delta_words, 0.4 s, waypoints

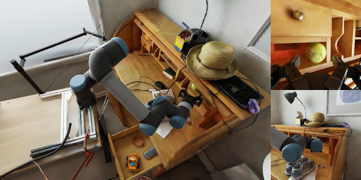R 372 683 536, 56 15 81, -82 -1 57, 72. Camera 1139, 0 78 63, 100 0 0

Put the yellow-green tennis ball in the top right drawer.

R right 14 up 1 away 6 ccw 4
